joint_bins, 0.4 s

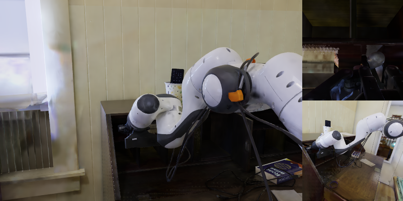R joints 6 52 0 -69 -83 172 88, 900 156 16, 84 -4 -55, 4 100 0, 17. Camera -225 436 394, 93 -31 -20, -31 -95 0

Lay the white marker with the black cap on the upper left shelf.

126 129 130 129 129 128 126 0
